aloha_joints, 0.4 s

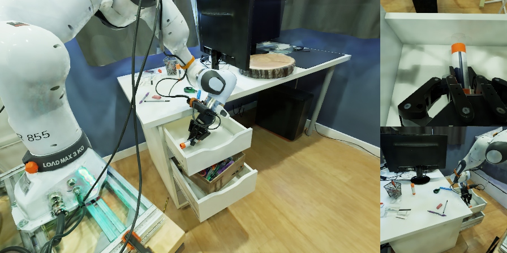R joints 18 63 -25 -96 32 108 -6, 434 -13 -109, -64 18 -75, 31 95 -4, 27. Camera -33 -487 432, 58 59 -57, 66 -74 -9
[0.309, 1.099, -0.428, -1.670, 0.558, 1.890, -0.107, 0.30]

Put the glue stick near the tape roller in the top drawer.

[0.279, 1.133, -0.399, -1.632, 0.599, 1.900, -0.102, 0.50]
